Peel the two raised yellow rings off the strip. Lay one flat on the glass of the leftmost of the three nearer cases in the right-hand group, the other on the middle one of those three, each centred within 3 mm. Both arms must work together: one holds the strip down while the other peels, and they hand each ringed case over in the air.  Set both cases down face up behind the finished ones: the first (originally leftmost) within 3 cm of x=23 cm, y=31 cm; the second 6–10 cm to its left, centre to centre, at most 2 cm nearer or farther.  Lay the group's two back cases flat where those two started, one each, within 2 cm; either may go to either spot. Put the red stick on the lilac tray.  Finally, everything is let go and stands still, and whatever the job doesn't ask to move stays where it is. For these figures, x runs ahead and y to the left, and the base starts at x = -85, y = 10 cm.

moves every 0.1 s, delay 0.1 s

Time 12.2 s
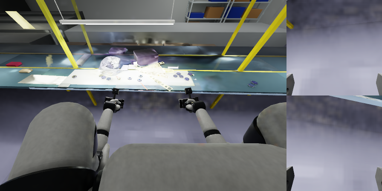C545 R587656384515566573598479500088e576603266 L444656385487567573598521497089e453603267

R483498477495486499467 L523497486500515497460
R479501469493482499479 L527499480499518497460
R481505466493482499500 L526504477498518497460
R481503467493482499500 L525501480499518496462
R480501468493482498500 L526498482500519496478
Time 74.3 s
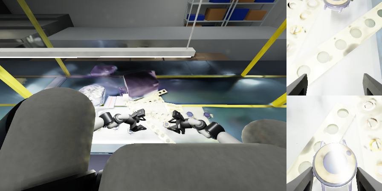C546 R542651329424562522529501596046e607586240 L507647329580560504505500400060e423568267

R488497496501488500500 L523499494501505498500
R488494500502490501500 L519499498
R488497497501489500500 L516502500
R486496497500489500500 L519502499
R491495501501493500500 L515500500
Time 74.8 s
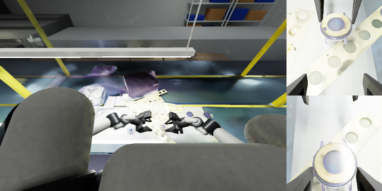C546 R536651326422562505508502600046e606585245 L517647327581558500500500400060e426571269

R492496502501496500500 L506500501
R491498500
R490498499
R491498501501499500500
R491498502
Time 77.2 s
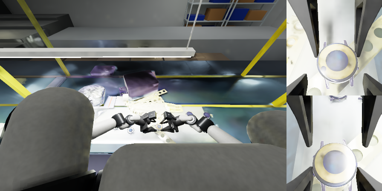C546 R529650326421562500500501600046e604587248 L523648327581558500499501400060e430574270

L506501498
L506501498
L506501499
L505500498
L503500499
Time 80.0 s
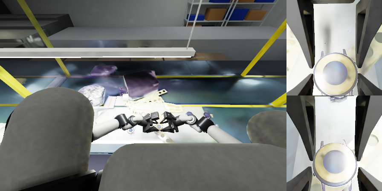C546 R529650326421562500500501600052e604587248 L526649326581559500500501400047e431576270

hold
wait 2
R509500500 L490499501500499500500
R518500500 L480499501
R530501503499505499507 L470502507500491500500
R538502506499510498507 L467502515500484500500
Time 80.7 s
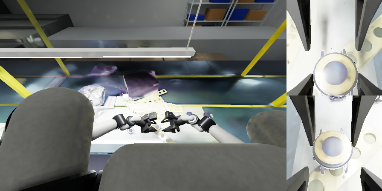C546 R533649327421562501501500600056e605586248 L522650327581559502502501400047e429575269

R538505505498514499505 L469503514500483499500
R536505506498515499500 L471503512499483500500
R528504504498512499500 L478502509500487500500
R528503505499512499500 L479501510500488499500
R532503507499514499500 L475503513499485499500
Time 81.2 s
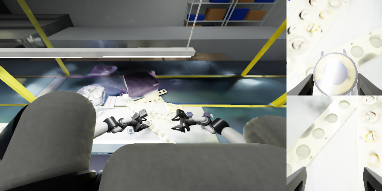C546 R550650331424563516522500598061e610582243 L509650334578558524528501404047e425572265

R530504505499512499500 L477503510499487500500
R529504504498512499500 L478502510500487500500
R533505507498515500500 L476502512500485500500
R530504506499513499500 L477503510500487500500
R530505505498513499500 L477503510499487500500
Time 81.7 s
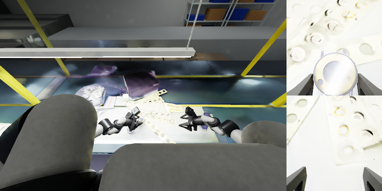C546 R564650336430564533542500591061e611581239 L497651340570558542551501414047e422571262

R533505506498514499500 L475502512499485500500
R531504506499512499500 L477502511500487500500
R530504505499513499500 L477503510500487500500
R534505506498515499500 L474504511499485500500
R530504506498513499500 L476504510499487501500
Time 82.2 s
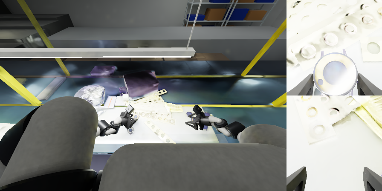C546 R579651340440565546561500580061e611581236 L487652346559557557569500428047e422571260

R529503506499513500500 L475504511500487501500
R533503508499515500500 L471506511499485500500
R531504506499513499500 L475506509499487500500
R523507504499510500500 L474505511499485500500e503509493
R521511505499510500500 L468505515499481500500e504512493
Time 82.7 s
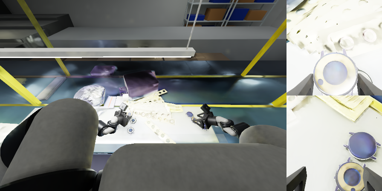C546 R593653344452567556576500565061e610583235 L474653352544557569584500446047e422572258

R515518503499507500500 L470509512499482500500
R505517503 L479512509499486499500
R500511501 L485512504499491500500
R501503501 L492513502499495500500
R501498502 L496515501
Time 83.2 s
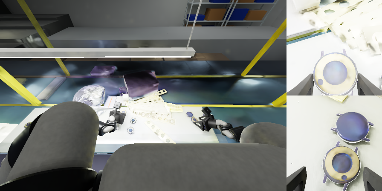C546 R598660344456568558581501559061e608585237 L464656358527558577594500467047e424578257

R501498502 L495517501e511516494
L497513500500499500500e510515493
L500512498
L501513496
L499512498
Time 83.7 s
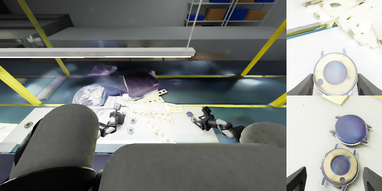C546 R598660345456568559580501559061e608585237 L462661359525558578595500470047e428583256

L500510499
L500509499
L500507500
L499505499e505507495
L499502500e504506495
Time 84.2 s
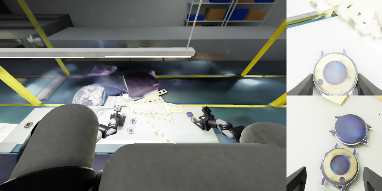C546 R598660344456568559580501559061e608585237 L462665358525559577595500469047e430585256

L501501499
L504501499
L503501499
L502501499
L501501499
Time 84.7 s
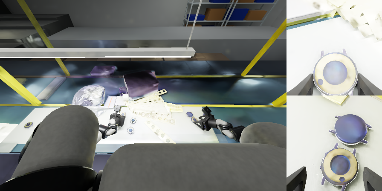C546 R598660344456568559580501559061e608585237 L461665359525558578595500470047e431586255

hold
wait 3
L500500499500500500514
L500500499500500500510
L500500500500500500505
hold
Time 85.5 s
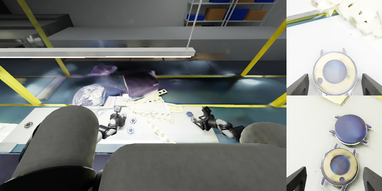C546 R598660345456568559580501559061e608585237 L462666358525558577595500469057e431586254

hold
hold
R501505503 L500496500
R502511507 L499492500
R501511506 L500489501
R499507503 L497491499
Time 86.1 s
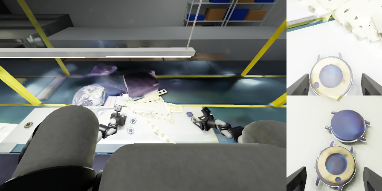C546 R599663346457568559581500559061e607586239 L463664359526558578595500468056e430586254

R498503501 L496487499
R498503499 L497483500e493496493
R498502499 L497484500e495497492
L498489498
L498494496
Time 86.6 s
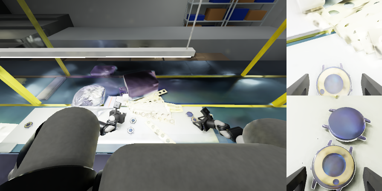C546 R599665346457568559581500559061e606587240 L463656359526557578595500468056e428584252

L497494497
R498501500 L497493498
L497493499e499501493
L497495499e501504492
R500501500 L499499498
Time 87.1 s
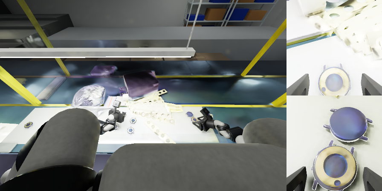C546 R598665346456568559581501559061e605587241 L462653359525558578595501469056e426583251

R500503500 L503501497
R500503500 L502501498
hold
hold
hold
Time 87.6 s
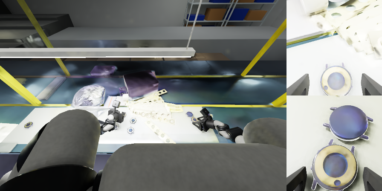C546 R598666346456568559581501559061e605588241 L462653358525558578595500469056e426583250

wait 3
R500499500501500500495
R500499500501500500495
R501500499500500500492
R501500499500500499492
R501501499500500499492
R501500499500500500492
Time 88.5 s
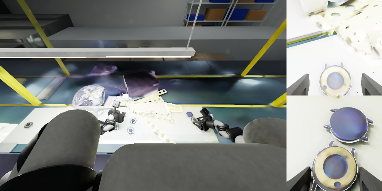C546 R598666347456567559580500560050e605588241 L462653358525558578595500469056e426583250

R501499500500500500492
R501499500500500500492
R500499500500500500495
R500499500500500500506
R500495500 L510498494500508499506
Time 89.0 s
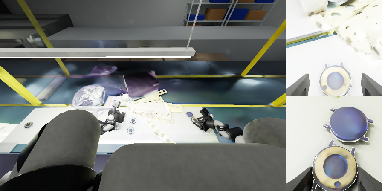C546 R598666347456567559580500560047e605588241 L462653358525558578595500469056e426583250

R501491500 L520496488500515499506
R499477500 L522496484501518500500
R499467498500499500500 L519495486502517500500
R499472498 L513496490501512500500
R486487492499494499500 L514495491501512500500
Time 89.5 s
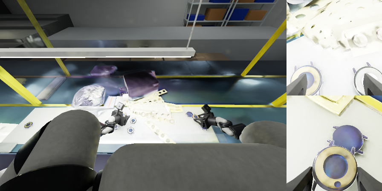C546 R597655348455566560579499561047e608585238 L471653352543558569585499448061e423580249

R471496486498489500500 L519494489501516499500
R473497488498490500500 L515493492502513499500
R474499489499489500500 L512492495502511500500
R469500487499487500500 L516493492502513500500
R469500488499487500500 L515493492502513499500
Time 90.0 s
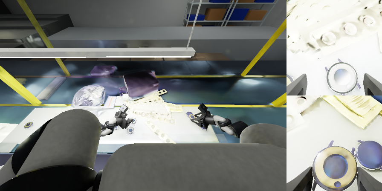C546 R586652343446567551569500572047e611582237 L480652346558558558572498430061e422577250

R469497490500487500500 L514493492502513499500
R467497489501486500500 L515493491502514500500
R469495492501487500500 L514494492501512500500
R471495493501487499500 L514494492501513500500
R469495492501486499500 L516493491502515499500
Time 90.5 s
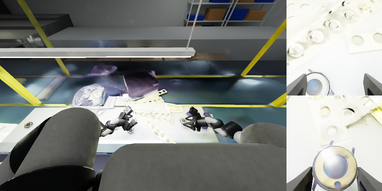C546 R571653337436567538552501586047e612581238 L488651340570557544554498416061e421576251

R470494493501487500500 L514494493502512499500
R471495493500488500500 L513496493501512500500
R467494492501486500500 L516496491501514500500
R468493493501488501500 L514495493502512499500
R470494494501488501500 L514495493502512499500
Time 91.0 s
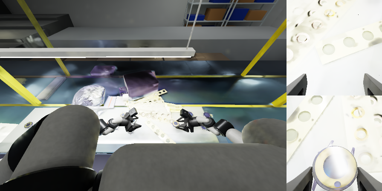C546 R555652332430568522531501595047e611581242 L497649334579556527533499406061e422576254

R468495493501486500500 L515496490501514499500
R469494494501488500500 L514495492501513499500
R470494494501488500500 L514495494501512499500
R469494493501487500500 L515497494501512500500
R471494494501489501500 L515497494501510499500
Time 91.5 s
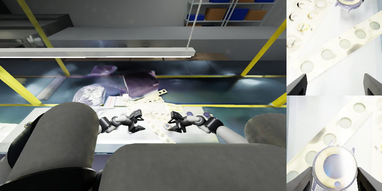C546 R540651327427568506510501600047e609583246 L505647329583555509511499401061e424577257

R476495499501494501500 L516497497501507499500
R479497501501497500500 L515500498501505500500
R481498500 L515500499501504500500
R489498500 L508500501
R496497502 L505502502
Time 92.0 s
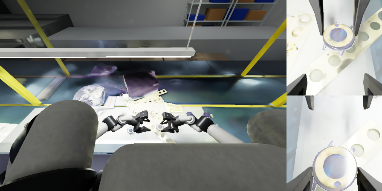C546 R530650325426567500501501600047e605586249 L513646327585553501500501400061e427580259

R498498502 L505503501
R499498502 L507503501
R498498501 L505502502
R499498501 L505502503
R499498501 L504502503
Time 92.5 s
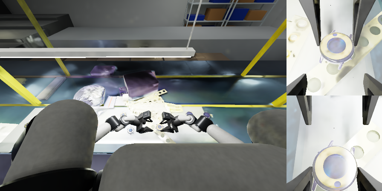C546 R529650325426567501501500600047e605586249 L517647326585553500499500400061e429581259

L505502502
L501502503
L499502503
L497502503
L497502503
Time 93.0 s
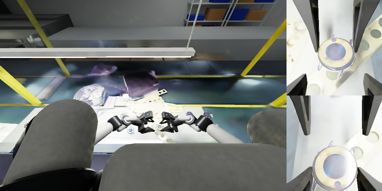C546 R529650325426567501501500600047e605586249 L520647326585553500499500400061e430582260

L497501503
L497501503
L498501501
L498501501
hold
hold
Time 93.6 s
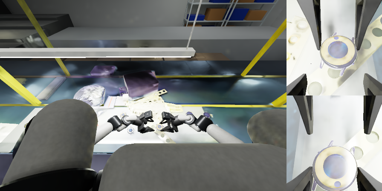C546 R529650325426567501501500600047e605586249 L519648327584554500500500400061e430582260

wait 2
L506501498500500502500
L510503497
L512501498500500502500
L512498500
L510498500501500501500
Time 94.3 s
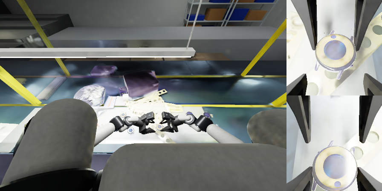C546 R529650325426567501501500600047e605586249 L521650326582557500500499400061e431583261

L510498500
L509497500501501501500
L509496501
L510495502
L508495501
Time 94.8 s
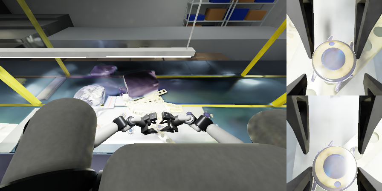C546 R529650325426567501501500600047e605586249 L524651325581559500500500400061e432584262

L505496500
L503497501
L502497501
L502497501
L502497500
L502498500
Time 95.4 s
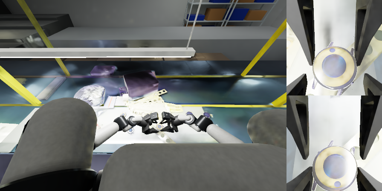C546 R529650325426567501501500600047e605586249 L525650326581558500500500400061e433584262

hold
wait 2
L500500500500500500495
L500500500500500500495
L500500500500500500492
L500500500500500500492
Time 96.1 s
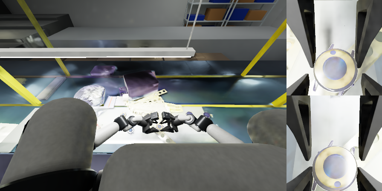C546 R529650325426567501501500600047e605586249 L526650326581558500500500400055e433584262

L500500500500500500492
L499500500500500500492
L499500500500500500492
L500500500500500500492
L500500500500500500495
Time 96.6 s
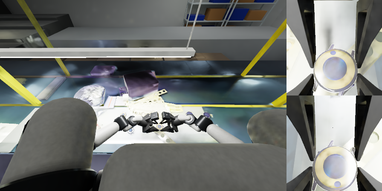C546 R529650326426567501501500600047e605586249 L526650326581558500500500400046e433584262

L500500500500500500506
hold
hold
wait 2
R500500500500499500514
R500500500500499500510
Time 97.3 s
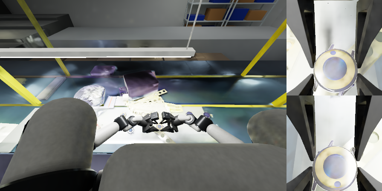C546 R529650326426567501501500600048e605586249 L526650326581558500500500400046e433584262

R500500500500499500507
hold
hold
hold
R510500500 L490500500499499500500
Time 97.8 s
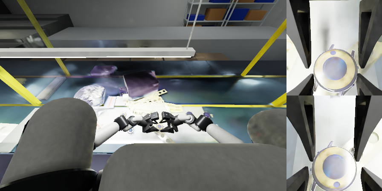C546 R529650326426567500501500600056e605585249 L526650326581558500500500400046e433584262

R520500500 L480499500
R530500504499507499507 L470500505500492500500
R533502507498513499507 L467500510500485500500
R530504506497518499500 L468502508499482499500
R531504507497520499500 L467503508499481499500
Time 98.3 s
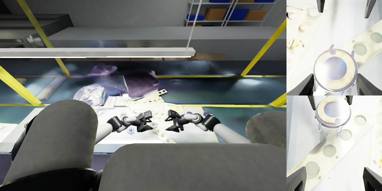C546 R539649329427567508511500599061e609583247 L515649330581558512514501401046e428581258

R532503508497521499500 L465504509499481500500
R532504508497521499500 L466503509499481500500
R531504508497520499500 L466503510499481500500
R531504508497520499500 L466503510498481500500
R532503509498521499500 L466503509498481500500
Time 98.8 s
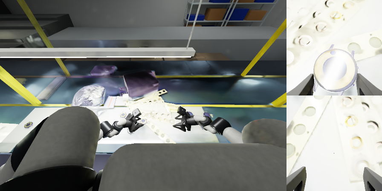C546 R555650335435569531545503589061e610582240 L498651337572557539546501411046e423578252

R532503509498521499500 L467503510499481500500
R531504508497521499500 L467503509499481500500
R530503509497521499500 L467503509499481500500
R530502509498521500500 L467503509499481500500
R530501510498521500500 L467503510499481500500
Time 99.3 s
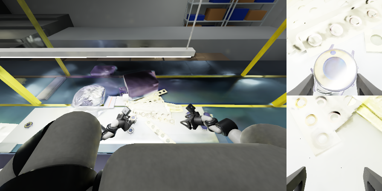C546 R571651341451572549574504568061e608585235 L481652343555557561574501433046e422578247

R531502509498521499500 L467503510498481500500
R531502510498521499500 L466503510498480500500
R533503510498521499500 L466503510499480500500e507511490
R533502510498521500500 L467505510499481499500e510515489
R534498513499521500500 L469506508499481499500
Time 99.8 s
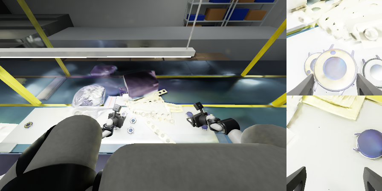C546 R586652345472575560592505538061e601591234 L464652350531557576592501461046e423580244

R534497514499521499500 L469506509499480499500
R533499513498521499500 L466505510499480499500
R532499512498521499500 L466504511499480499500e520521494
R533498513499521499500 L471507509499483499500e525524494
R532498513499521500500 L478512506499486499500
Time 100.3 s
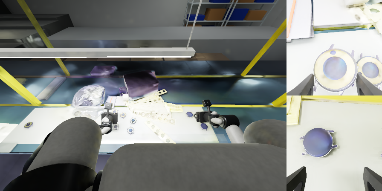C546 R602653351496577564600502503061e593597240 L447653356505557582600500494046e430588242

R532498512499521500500 L489523500498492499500
R532498512499521500500 L493526500499496500500e523517501
R532498511499521500500 L498519503e523516500
R529498510498519499500 L501512503
R519498507499513499500 L501508500
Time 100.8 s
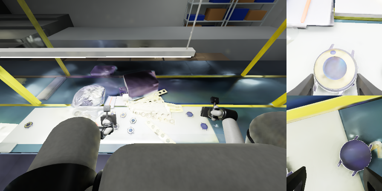C546 R618653356519578559595501468061e584601252 L442663357496558581600500505046e440596242

R515501505499509500500e481502519 L499504501
R516506503499509499500e480502519 L500502502e513508497
R510508503499508501500 L500502501e515509496
R504507503500504501500 L501502499
R505505501 L504502498
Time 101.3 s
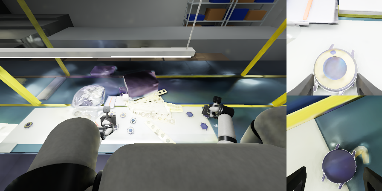C546 R624656359527580554589500455061e577601261 L441665358495557582600500506046e444599242

R505505498e490501504 L502500500
R504507498e488502505 Le510505497
R501507500 Le512506496
R501506501 L502500499
R503503499
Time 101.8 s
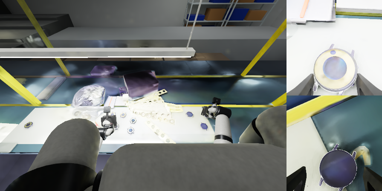C546 R625660359528580554589500454061e574601263 L442666358496558582600499506046e447601241

R503500499
R502499499e495500502
R502499500e495500502
hold
R503498500
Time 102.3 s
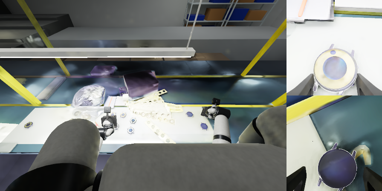C546 R625661359529580553589499454061e572601263 L442666357496558581600499505046e447601241

R502499499
R502500498
hold
hold
hold
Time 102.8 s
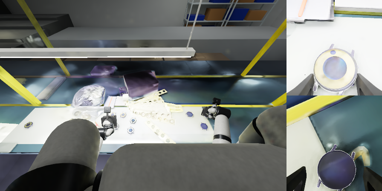C546 R625660359529579554588500453061e572601263 L442666357496558581600499505045e448601241

hold
L500500500500500500514
L500500500500500500512
L500500500500500500507
hold
hold
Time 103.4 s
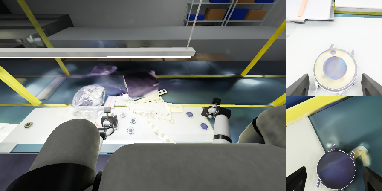C546 R625660359529579554588500453061e572601263 L442666357496558581600499505057e448601241

hold
R501505500500501500500 L500496500
R501510499 L500492500
R500512499 L500486500
R499508501 L499483500e504502493
R499506502 L499474497500501500500e502501488
R499503504 L503467495500503500500
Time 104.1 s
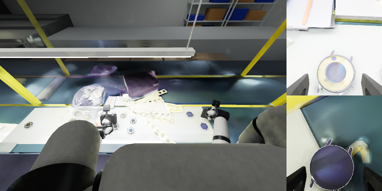C546 R626665358530580553588499452061e572601264 L441660357496558581600500505057e447601238

R498500504e494499504 L506476497500504500500
R498500504e493500504 L505487490500509500500
R497501504 L509493481499514499500e486490480
R498500503 L506495485499510500500e491493485
R499499502 L507496488499509500500
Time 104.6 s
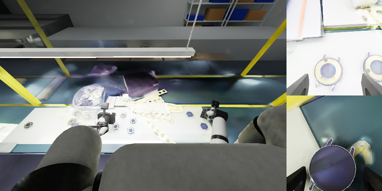C546 R626666358529580553588499452061e571601265 L444650353507557582600499492057e444598231

R499499502 L509494488500511500500
L507492487500511501500
L505495492500506500500
L505494495501505499500
L505493495501506499500
